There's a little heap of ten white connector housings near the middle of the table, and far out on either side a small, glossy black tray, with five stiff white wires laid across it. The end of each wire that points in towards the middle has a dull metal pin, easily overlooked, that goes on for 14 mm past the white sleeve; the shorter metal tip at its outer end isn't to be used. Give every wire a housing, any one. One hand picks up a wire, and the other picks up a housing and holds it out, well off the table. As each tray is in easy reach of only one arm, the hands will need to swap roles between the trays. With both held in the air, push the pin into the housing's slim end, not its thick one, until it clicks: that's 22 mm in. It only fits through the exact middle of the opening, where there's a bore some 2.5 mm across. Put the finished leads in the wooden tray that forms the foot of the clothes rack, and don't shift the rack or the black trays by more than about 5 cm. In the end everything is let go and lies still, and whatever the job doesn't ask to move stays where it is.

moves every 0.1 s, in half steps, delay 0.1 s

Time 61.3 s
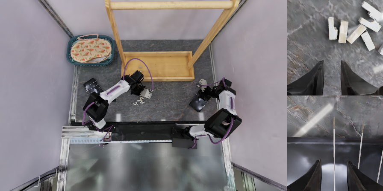C577 R609740307460587530562501578026 L498742308544587478458499409017

R494524501 L506526494498496503500
R494528498 L506524494498496503500
R493526496 L502520497498496503500
R492526495 L499520497497494505500
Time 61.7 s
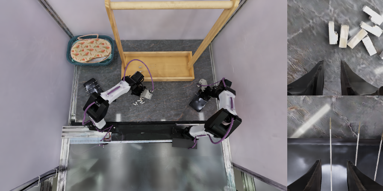C577 R610741308461587531562500578026 L499743307545587479458500409017

R490524493 L497518498497494505500
R490524493 L497516498497496505500
R491524492 L497516498497496505500
R491522492 L497516498497496505500
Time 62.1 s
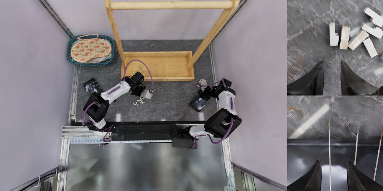C577 R610741308461587532562499578026 L499744307546587480459500409017

R491520492 L497514498497496505500
R493512496 L497514498497498505500
R497504501 L497514498
L496512499
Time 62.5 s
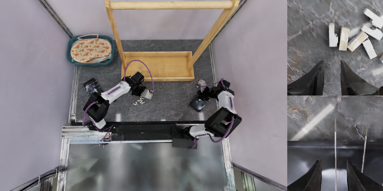C577 R609744307460587530563502578026 L499744307546587480460500408017

L497506501
hold
hold
hold
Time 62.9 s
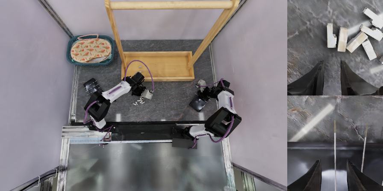C577 R609744307460587530562502578026 L499746307544587479460498408017

hold
R500502500 L500502500
R500506500 L500504500
R500510500 L500508500
R500512500 L500512500
R498514499 L500516500
R498514499 L500518500
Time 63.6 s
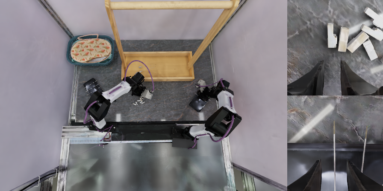C577 R609745307460587530562502578026 L498746307544587479460498408017

R500514500 L506514499
R500514500 L509510497
R500510500 L515506495
R501506498 L516504494
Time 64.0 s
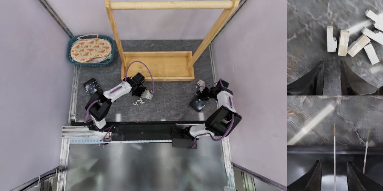C577 R609747307460587530562502578026 L499748307544587479460498408017

L516502494
L518502495
L518500498
L517500499
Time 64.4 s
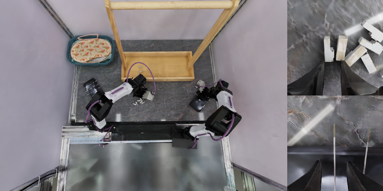C577 R609747307460587530562502578026 L501749305543587478459497409017

L518500502
L517500504
L514500504
L511500505
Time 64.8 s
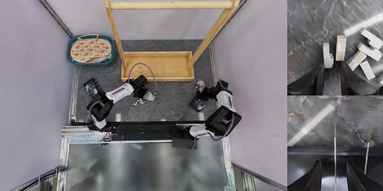C577 R609747307460587530562502578026 L502749304543588478460497408017

L510500507
L508500505
L508500505
L508500505
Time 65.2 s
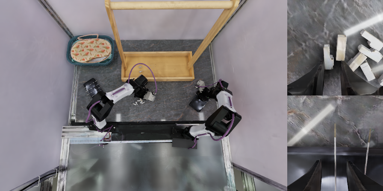C577 R609747307460587530562502578026 L503749304543588479460497408017

L508500505
L507500504
L504500505
hold
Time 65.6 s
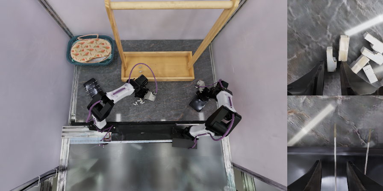C577 R609747307460587530562502578026 L504749304544587479460498408017

hold
hold
hold
hold
R500500500501500498473 L498500499500500500483
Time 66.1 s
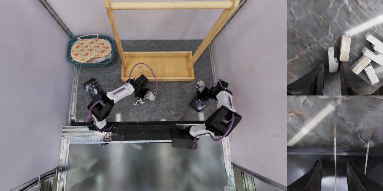C577 R609747307460587530562502578026 L504749305544587479460498408017

R500500500501500498473 L498500499500500500483
R500500500501500498483 L497500498499500502491
L495500497499500502493
L495500497499500502493
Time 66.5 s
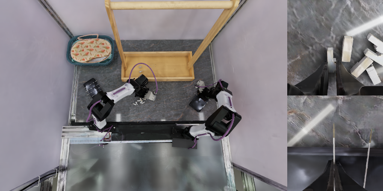C577 R609748307460587530562502578000 L504749305544587480460499408008

L495500497499500502493
R502488504504500498500 L497490498501500498493
R504478505508500495500 L498482499
R503454509514502490500 L503460502509504489493
R503428514520502487500 L511436505515506484493
R482410510522510488500 L524410506528518468493
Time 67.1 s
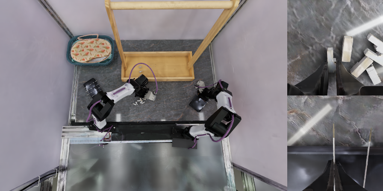C577 R609747307461587531562500578000 L504749305544587480460499408008

R458408502519518493500 L536386507539530454493
R410426480505528510500 L552380500553550441493
R380442468495538523500 L570386495561564432493
R359456456484544535500 L581396488568574428493
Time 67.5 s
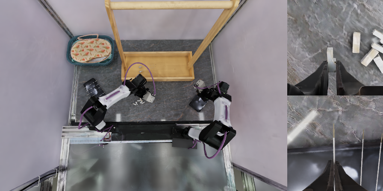C577 R604734307467584542566488575000 L507739307554583487453516413008

R347462449478548541500 L587400487575578425493
R344464446472546544500 L585402483574572431493
R342466443468546546500 L581400481570564433493
R342466443462542547500 L570410476556548446493
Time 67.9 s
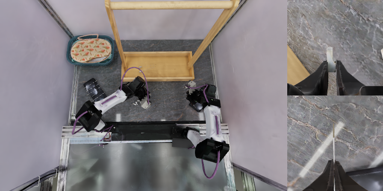C577 R580727300461581543576503564000 L515731305570570488438552441008

R344468439458540547500 L556422469543536456493
R350468448457536541500 L539434473528522468493
R356468454456532538500 L527442477519514474493
R378472475463528531500 L517448485513510480493
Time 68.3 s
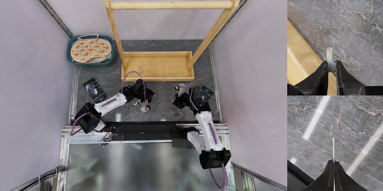C577 R552723289447578532579533551000 L523725302579560486439572466008

R397474497473526523500 L510454488509508482493
R424478522486524515500 L509458489508506484493
R440480537496518509500 L508458488507506485493
R459474545505516508500 L508460488507506485493
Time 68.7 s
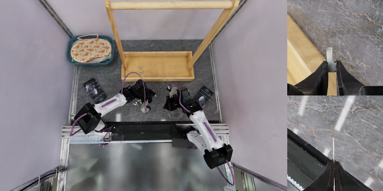C577 R537723283442578522579548538000 L524724301580559487441574468008

R469470547508512505500 L505462489507506485493
R479470544511508505500 L507464490506506487493
R483472537512504503500 L504476493504504491493
R487476532512504503500 L505490496
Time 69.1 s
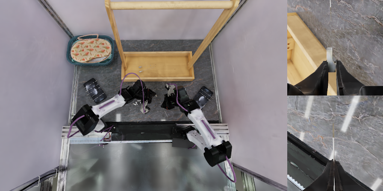C577 R534722285442578523580550533000 L525720300583555487444578471008

R489476528511502502500
R489476528511502502500 L498506499
R490476527511502502500 L497506501
R491478525511502502500 L497506501
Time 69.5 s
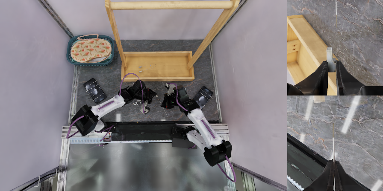C577 R534721286441577525580550533000 L526718300584553486445579472008

R495486516507500500500 L499506502
R497496508 L499504502
L499504502
L499504502
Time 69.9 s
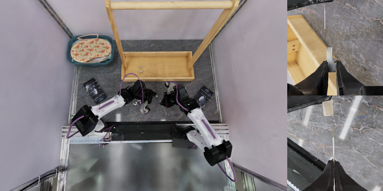C577 R533719289441576528580549535000 L526719300583553486445579472008

L499504502
L499504502
R496500495 L499502502
R493500493500496500500 L500502500
R493500493
R498500496
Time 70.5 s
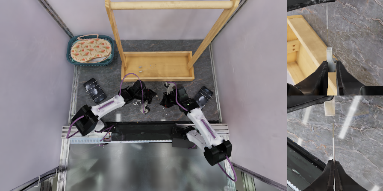C577 R532719289441576527580549536000 L526719300583553486445579472008

R498500499
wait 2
L505502489500502500493
L511500479500506500493
L510500480
L506502487
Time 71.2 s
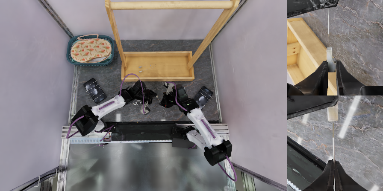C577 R532719288441576527580549536000 L526719298583553485445579473008

hold
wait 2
R498500506
R496502509
R492500516
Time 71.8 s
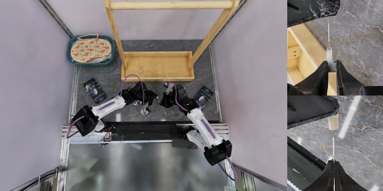C577 R532720289441576527580549536000 L527719297583553484444579474008

R490498522
R487490535508502503500 L503500488497504498493
R484484547514502504500 L505498474494510498493
R482468565526504507500 L510496447486520496493
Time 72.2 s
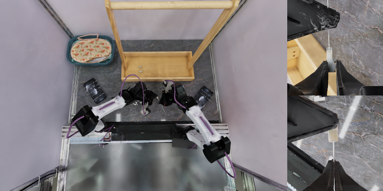C577 R530720291441576527579549536000 L527719297583554484444579474008

R478450588538506511500 L515492422480530494493
R474430610552510515500 L518488395472540491493
R470410631563510520500 L520484370465548487493
R472410625563510520500 L519484372467548488493
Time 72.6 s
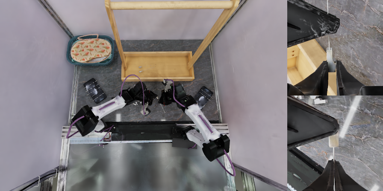C577 R529720292441576526579549536000 L527719297583554484444578473008

R470410624563510520500 L520486374467546488493
R471410622563510520500 L520484374467546488493
R471410622563510520500 L519484376467546488493
R477436587545506515500 L514488412477534492493
R485462552528504509500 L511492450487520494493
R491476528517502506500 L507494471492512495493
R499488504507500504500 L504494493498504496493
R503492499503500502500 L502494497499502497493
R505496492502500501500 L502494504501500498493
R507494493 L502494501
R506494494 L502494501
R506494494 L502494501
R506496494 L502494501
R506496494 L502494501
R506496494 L502494501
R504496493 L502496501
R503498492
R500500493
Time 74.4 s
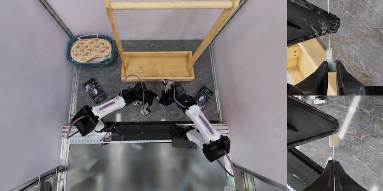C577 R530720292441576527580548536000 L527719297583553484445579474008

R499500494
R499502494 L498502503
R499502494 L498502503
R498502496 L498502503
R498502496 L498502503
L498502503
L498502503
R499500497497500501517 L498500503
R498500499497500501517 L497500505
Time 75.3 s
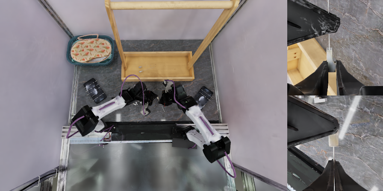C577 R530720292441576527580548537000 L527719296583553483445579474008

R500500500498500499515 L498498506
R505502503 L503492502
R507504504 L507490500501502496493
R507504504 L508488498502504494493
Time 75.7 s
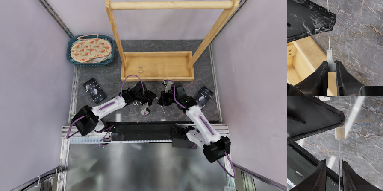C577 R529719291439575525578551537016 L526720297582555485443577473008

R507504504 L507488500502502494493
R512494503 L507488500502502494493
R516484501 L508490498501502496493
R541464496 L506490499
R563442495504498498500 L504492498
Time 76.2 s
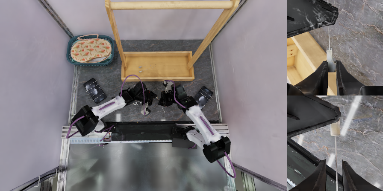C577 R531720290441577525579549535016 L526720297582555485443578473008

R599440498509498497500 L500494512497496498493
R620452495512494493500 L495496523494490501493
R640492501514488485500 L480500556488474507493
R648520508515482477500 L464508589481456514493
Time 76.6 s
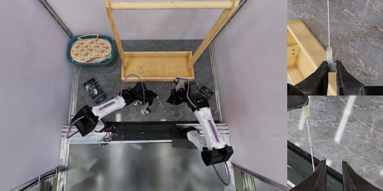C577 R548712293446577533583545533016 L527718298583554486444578473008

R649542523519474471505 L444522626473436523493
R649552535521466468505 L430540648464424529493
R649556546521458468505 L421554658459416533493
R652554553523454468500 L414560659455412533493
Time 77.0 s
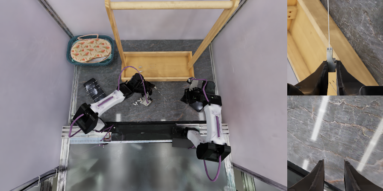C577 R573718297456582536587531538021 L522715317583556503452574453008

R653554559523448468500 L410560656456410531493
R657554559523444468500 L410558654455410528493
R648558558522442469500 L406556651456410527493
R640560555520442473500 L406558649458408525493
